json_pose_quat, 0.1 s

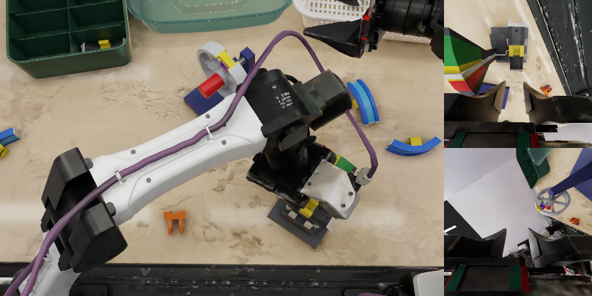R 387 -120 317, 39 87 -29, -46 -9 -88, 54. L 203 -87 128, -21 -28 -94, -82 57 2, 42. Camera -2 -2 848, 33 1 -94, 1 -100 -1
{"right": {"position": [0.387, -0.120, 0.317], "rotation": [0.595, -0.738, 0.318, -0.008], "gripper": 0.054}, "left": {"position": [0.203, -0.087, 0.128], "rotation": [0.162, 0.457, -0.871, 0.076], "gripper": 0.042}}

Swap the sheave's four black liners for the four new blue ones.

{"left": {"position": [0.201, -0.082, 0.142], "rotation": [0.167, 0.460, -0.869, 0.080]}}
